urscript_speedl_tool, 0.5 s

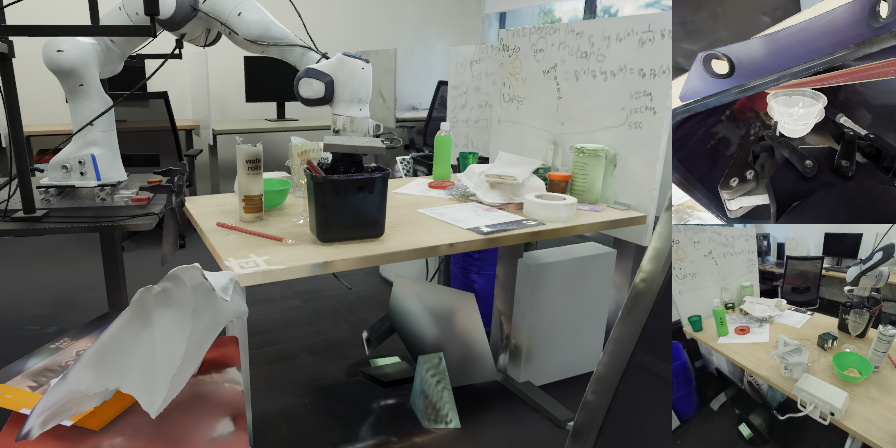R 19 308 1251, -7 100 5, -100 -7 -1, 84. Camera 382, 0 27 96, 100 0 0

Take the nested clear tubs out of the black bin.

speedl(in_tool([-0.003, -0.004, 0.027, -0.03, 0.05, 0.03]), a=5)
rq_move(20)
